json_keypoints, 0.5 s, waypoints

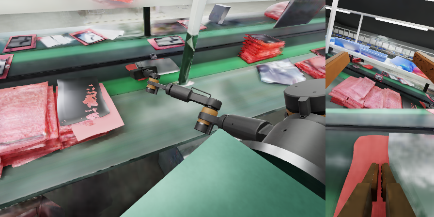R 806 -499 19, 86 -19 -46, -22 -98 0, 3. L 226 493 651, 96 -2 28, -11 -95 30, 72. Base. Head -41 50. Camera 89 -41 613, 47 -47 -75, -65 -75 6
{"right": {"points": [702.3, -475.6, 74.6, 808.5, -487.7, 18.9, 803.6, -509.9, 18.9]}, "left": {"points": [110.8, 495.3, 616.7, 220.9, 449.4, 664.5, 230.7, 536.7, 637.1]}, "base": [0.0, 0.0, 0.000], "head": [-0.714, 0.874]}

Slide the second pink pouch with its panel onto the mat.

{"right": {"points": [684.1, -458.3, 74.6, 790.6, -468.1, 19.1, 786.2, -489.8, 19.0]}, "head": [-0.714, 0.872]}
